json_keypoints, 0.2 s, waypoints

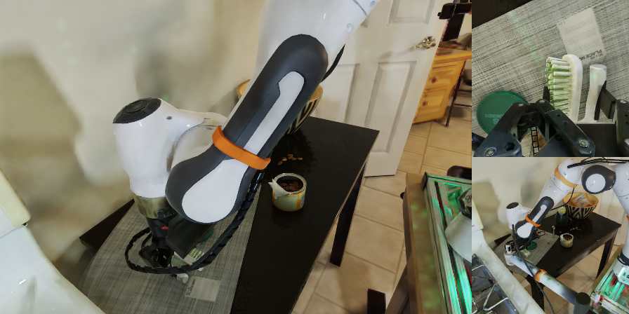R 564 285 35, -1 -6 -100, 20 98 -6, 62. Camera 281 588 537, 37 -75 -54, -91 -41 -4
{"arm": {"points": [564.9, 291.9, 154.7, 555.5, 244.6, 37.5, 572.1, 324.6, 32.5]}}

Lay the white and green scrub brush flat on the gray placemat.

{"arm": {"points": [575.1, 298.9, 143.0, 566.8, 261.5, 25.4, 579.1, 320.2, 21.2]}}
